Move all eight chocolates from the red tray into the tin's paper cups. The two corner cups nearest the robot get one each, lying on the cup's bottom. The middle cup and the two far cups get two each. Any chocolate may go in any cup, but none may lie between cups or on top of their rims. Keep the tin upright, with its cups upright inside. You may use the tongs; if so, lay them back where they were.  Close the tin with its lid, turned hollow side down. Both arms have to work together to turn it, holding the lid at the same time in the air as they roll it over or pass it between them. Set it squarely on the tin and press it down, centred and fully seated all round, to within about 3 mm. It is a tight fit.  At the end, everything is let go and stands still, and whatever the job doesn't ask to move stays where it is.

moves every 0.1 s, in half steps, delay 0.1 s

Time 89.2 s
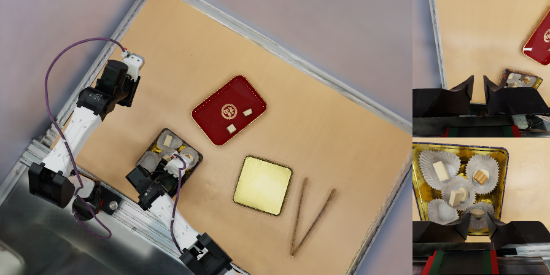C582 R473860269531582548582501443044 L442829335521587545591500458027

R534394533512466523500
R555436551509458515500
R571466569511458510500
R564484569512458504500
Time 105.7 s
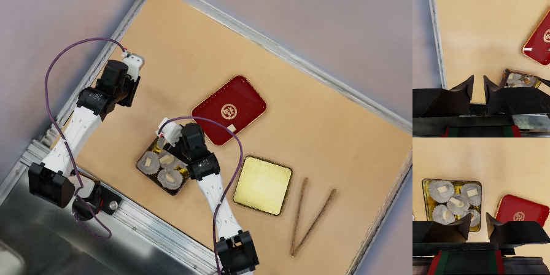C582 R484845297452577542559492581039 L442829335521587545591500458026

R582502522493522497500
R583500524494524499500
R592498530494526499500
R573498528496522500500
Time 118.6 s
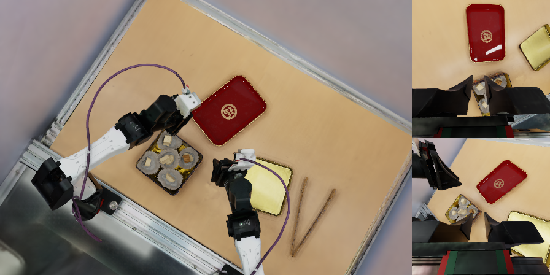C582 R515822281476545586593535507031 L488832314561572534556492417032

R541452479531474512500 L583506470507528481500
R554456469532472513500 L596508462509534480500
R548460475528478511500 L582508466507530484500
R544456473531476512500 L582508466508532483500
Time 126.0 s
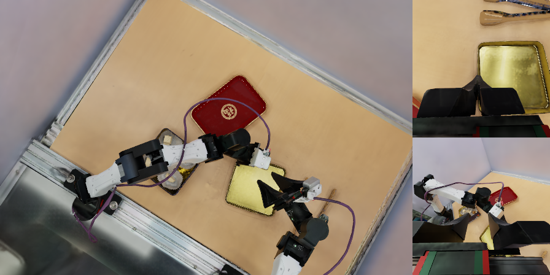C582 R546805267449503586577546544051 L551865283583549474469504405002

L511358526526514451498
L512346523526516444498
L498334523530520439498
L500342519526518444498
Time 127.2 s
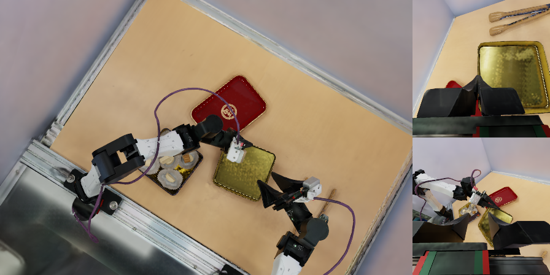C582 R546805267449503586577546544051 L541846294593530477467533411002

L477344512532522445498
L483346511528520447498
L497352511526516451498
L501366502524516455498
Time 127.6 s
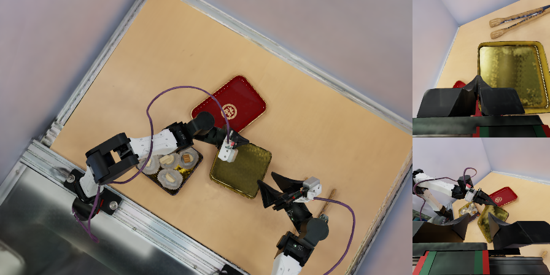C582 R546805267449503586577546544051 L537838297595522476468543415002

L485368502527518453498
L469352510533522447498
L473354510532520450498
L480350513532518450498
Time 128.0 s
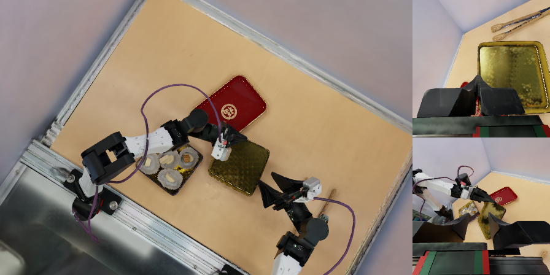C582 R546805267449503586577546544051 L535835298595517473468548418002

L474350507534520448498
L462348507537522446498
L460354504537522449498
R494502509 L456346513539518445498
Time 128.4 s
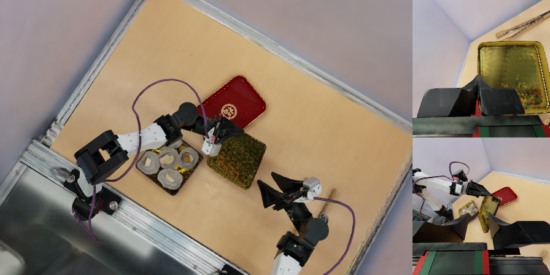C582 R546805267449503586577546544051 L531826302595507470472558423002

R488506512 L457350506540520447498
R484508517 L458360497538520451498
R485510518 L460372496537518456498
R479512523 L469388488529516463498
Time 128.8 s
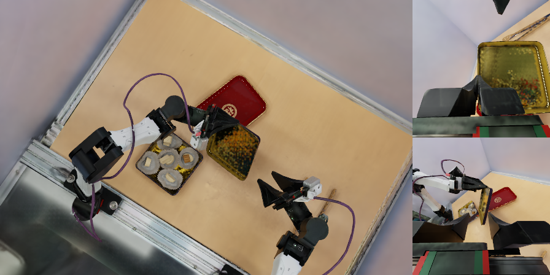C582 R546805268450503586578546543051 L527816307594496467479569431002

R479514523 L477404481524514471498
R479514523 L483416480519512477498
R479512520 L486424481515510479498
R481512519 L485426483515508482498
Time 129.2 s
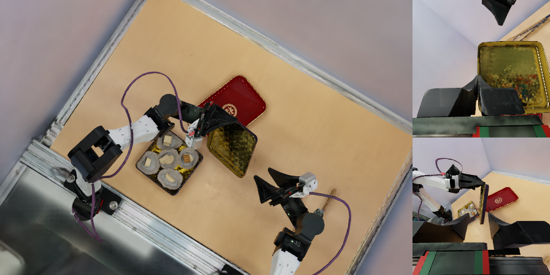C582 R544806271449503586577546544051 L525812307593492463481574436002

R480512517 L486428485515506482498
R480514517 L488434488513506483498
R483514515 L491450494510504486498
R487512510 L497476499506502491498
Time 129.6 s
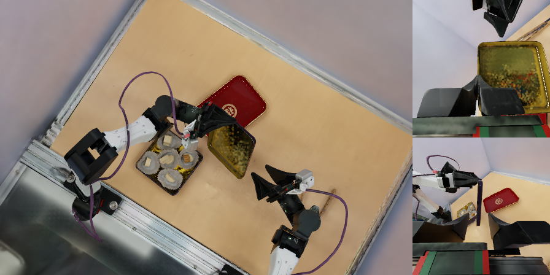C582 R542807273450503586578545544051 L523805305591488460483578440002

R490510506 L502494503
R490508504 L503500505
R490508504 L504502507
R489508502 L504504507
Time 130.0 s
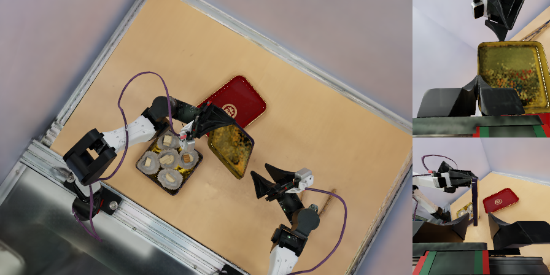C582 R542807274450503587578545543051 L523802304590487459485580442002

R489508502 L504504507
R493510500 L505506504
R497508499 L505508504
R500508500 L503510505
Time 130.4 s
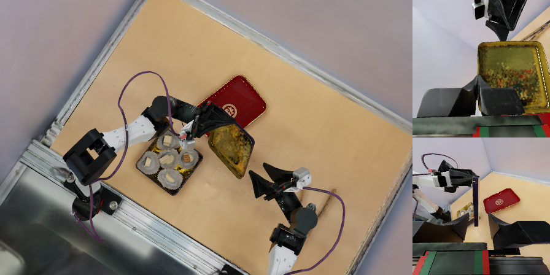C582 R541808274449503586578545544051 L523802304590486459486580442002

L503510505
L503510505
L502510503
L502506503
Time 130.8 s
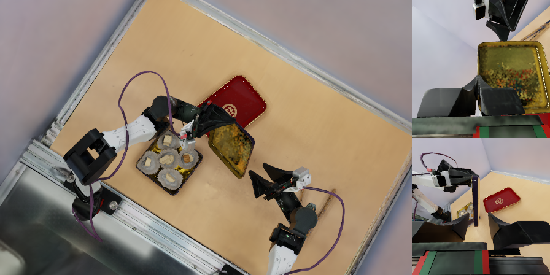C582 R541808274450503586578546544051 L523802304590486459485580442002

hold
hold
hold
R486500508498502501500
R476502515
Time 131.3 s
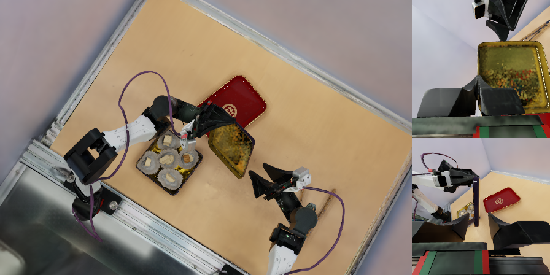C582 R541808274450503586578546543051 L523803305590487459485580441002

R469504519497504502500
R477504516497504502500
R489508516497506502500
R494510518497506502500
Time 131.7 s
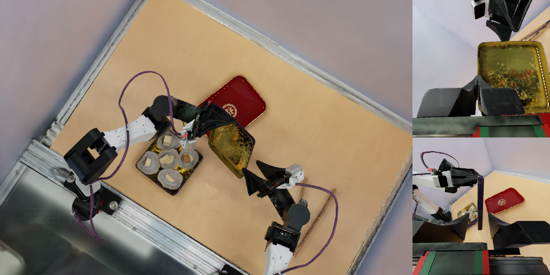C582 R536809276449504586577546544051 L523803305590487459485579441002

R494510518
R492508517
R492504517
R492500517
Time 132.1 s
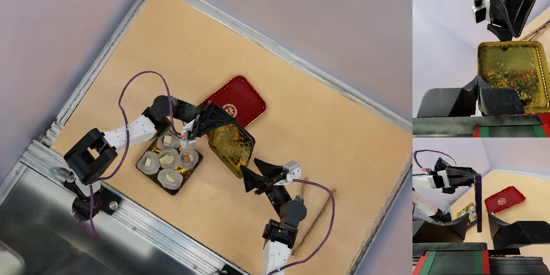C582 R534811278451505587577548541051 L523803305590487459485579441002

R494498513
R499494510
R501492506
R501490506
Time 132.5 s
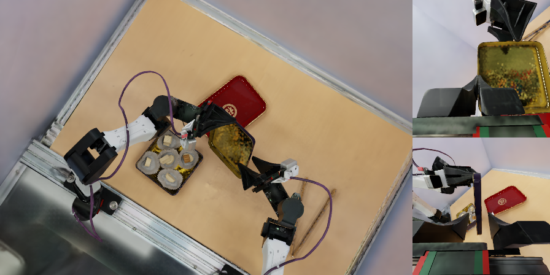C582 R533812280451506587578548541051 L523803305590487459485579441002

R500492504
R500492504
R499492503
R499492503
